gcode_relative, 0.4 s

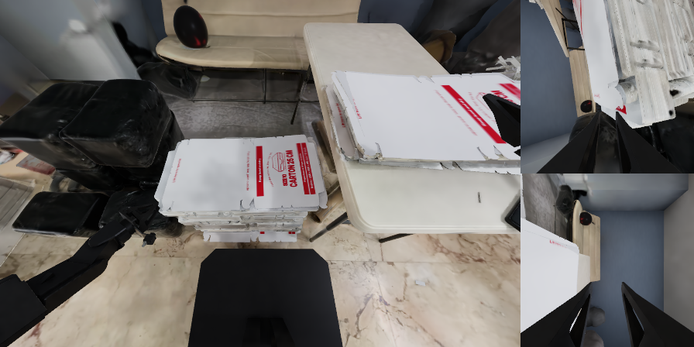R 446 -337 269, 91 42 0, 0 0 100, 43. L 415 412 -187, 81 -47 -35, -30 18 -94, 23. Base. Camera 217 26 408, 50 0 -87, 0 -100 1

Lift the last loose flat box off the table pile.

T1 G91 G1 X0.0 Y0.0 Z0.0 A0.0 B0.0 C0.0 S43.6
T2 G91 G1 X-4.1 Y5.9 Z-0.1 A0.7 B0.4 C-0.1 S23.6
